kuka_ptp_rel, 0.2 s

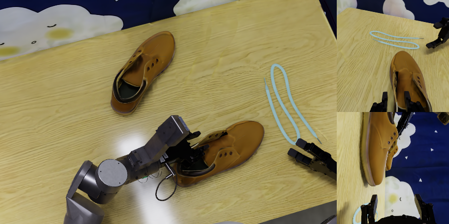R joints -60 37 28 -94 -87 -46 -58, 224 -337 87, 76 65 -6, 7 1 100, 70. L joints -7 21 43 -116 -7 45 -35, 301 -120 92, 17 -85 -50, -96 -25 10, 30. Camera 104 12 1051, 29 -8 -95, -27 -96 0

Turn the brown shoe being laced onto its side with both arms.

R: PTP_REL {A1 -0.03, A2 -0.07, A3 -0.03, A4 -0.10, A5 0.20, A6 -0.08, A7 0.15}
R: GRIP(70.2)
L: PTP_REL {A1 0.54, A2 0.17, A3 0.29, A4 1.30, A5 0.23, A6 -1.75, A7 0.18}
L: GRIP(26.5)
